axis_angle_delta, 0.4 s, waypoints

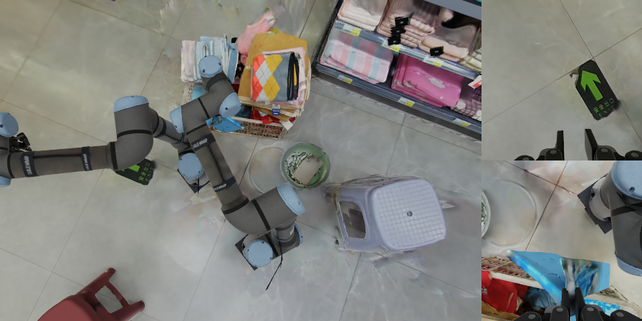R 236 318 579, -7 -12 -99, -82 57 -1, 9. L -456 647 633, 0 1 -100, 100 0 0, 23. Camera 52 -56 1709, 11 14 -98, 78 -63 0

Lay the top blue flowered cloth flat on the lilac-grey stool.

right position: 1.0 -17.1 -10.3; rotation: -0.74 0.41 0.53 21.6; gripper: 0.0
left position: 0.0 0.0 0.0; rotation: -0.09 0.36 -0.93 0.1; gripper: 2.4
